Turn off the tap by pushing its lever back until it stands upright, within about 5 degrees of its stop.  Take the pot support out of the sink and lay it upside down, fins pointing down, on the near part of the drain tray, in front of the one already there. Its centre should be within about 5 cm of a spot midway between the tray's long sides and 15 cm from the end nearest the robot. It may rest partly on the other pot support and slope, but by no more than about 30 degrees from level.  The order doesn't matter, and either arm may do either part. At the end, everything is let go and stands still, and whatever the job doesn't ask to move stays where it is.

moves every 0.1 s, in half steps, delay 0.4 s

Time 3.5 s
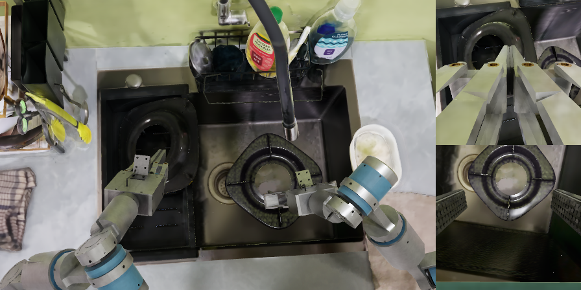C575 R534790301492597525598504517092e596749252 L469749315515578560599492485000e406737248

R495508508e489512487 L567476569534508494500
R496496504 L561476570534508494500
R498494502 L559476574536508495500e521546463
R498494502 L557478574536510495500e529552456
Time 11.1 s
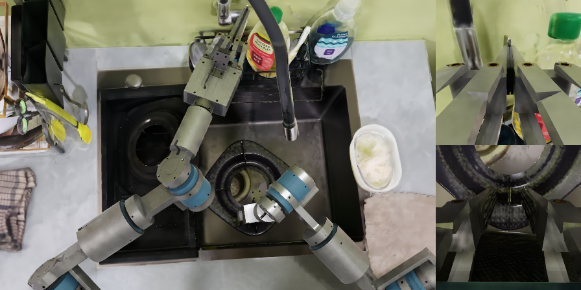C575 R517830291498600509599500514031e580758240 L508725378535520591593500464000e419735250

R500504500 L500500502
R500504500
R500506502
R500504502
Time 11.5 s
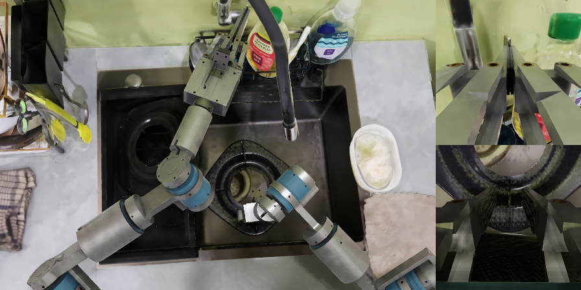C575 R517830292498600510599501514031e580758240 L508725378535520591593500464000e418735250

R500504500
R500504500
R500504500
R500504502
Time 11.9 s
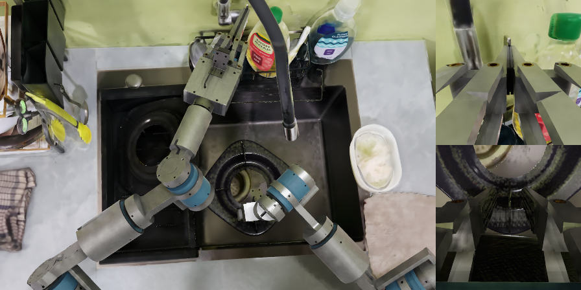C575 R517831292498600510599501514031e580758240 L507725378535520591593500464000e418735250

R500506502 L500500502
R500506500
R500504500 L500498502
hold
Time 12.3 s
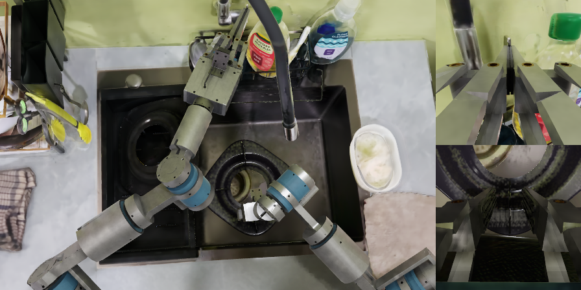C575 R517832292498600510599501514031e580758240 L507725379535520591593500464000e418734250

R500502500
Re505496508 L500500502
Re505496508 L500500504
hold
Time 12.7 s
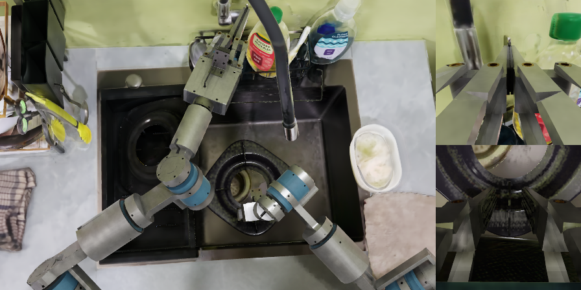C575 R517832292498600510599501514031e581758240 L507725379535520591593500464000e418734250

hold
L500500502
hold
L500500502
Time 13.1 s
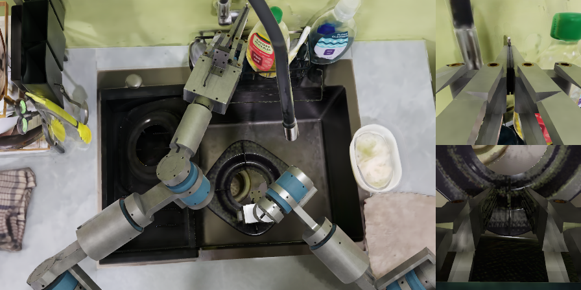C575 R517833292498600510599500514031e581758240 L507725379535520591593500464000e418734250

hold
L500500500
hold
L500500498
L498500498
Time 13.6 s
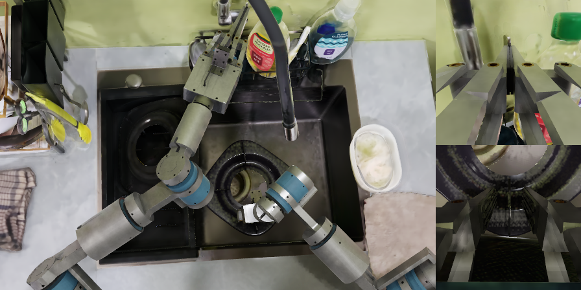C575 R517833291498600509599500514031e581758240 L507725379535520591593500464000e418734250

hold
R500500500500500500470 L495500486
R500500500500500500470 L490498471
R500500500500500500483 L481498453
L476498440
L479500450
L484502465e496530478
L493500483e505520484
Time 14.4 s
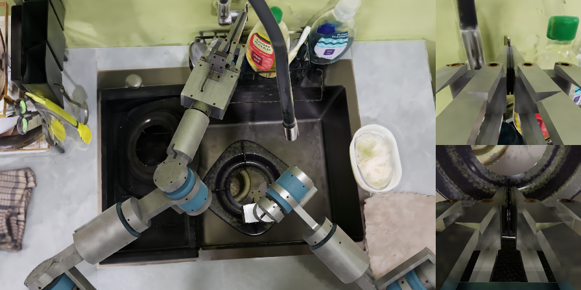C575 R517833291498600509599500514003e581758240 L504724371535520591593500464000e415738248

L498502498
hold
hold
hold
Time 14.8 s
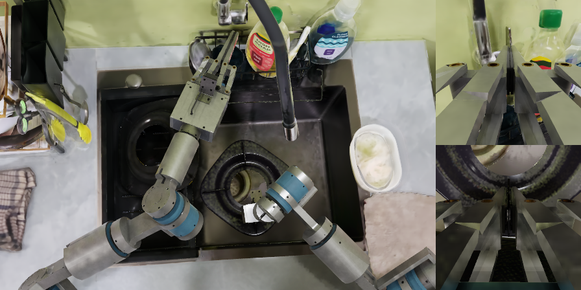C575 R517833291498600509599500514003e581758240 L501725365535521591593500464000e412742245

R506490498 L491498485496502496540
R510482497500498502498 L484496469493504491540
R518466495502498504498 L472498448487508489540
R526450496502498506498 L463496433481512485540
R534432494501496508498 L455494425475514478540e446522474
R539418493503494512498 L450492418472516474539e440518472
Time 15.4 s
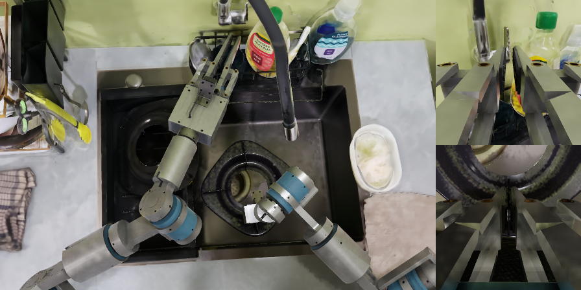C575 R518832291498600509599500515003e584758240 L501723362538521590593496462027e409744244

R534406496505492518498 L453492423470516472523
R532398498506490523498 L453492431470518472510
R528396500508488525498 L454490435470518470500
R522396500508488527498 L456490439470518470500
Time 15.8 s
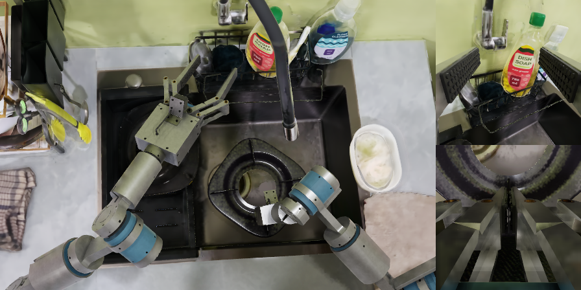C575 R526815289489599511598509519003e594759241 L490721344553530579584471455086e395746239

R514398497508486531498 L460492439468520470500
R504400496510484533498 L464492439468518472500
R495408492509484537498 L468492438468518472500
R487412489509484539498 L473494434468520470500
